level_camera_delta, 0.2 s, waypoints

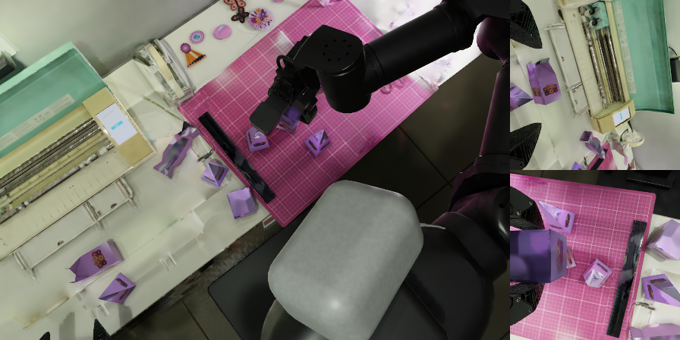R 82 940 329, -1 100 2, -79 -2 61, 59. L -366 891 -136, -21 56 80, 97 1 25, 92. Camera 1130, 0 98 19, 100 0 0

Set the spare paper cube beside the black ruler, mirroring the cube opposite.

R496519435499490499459
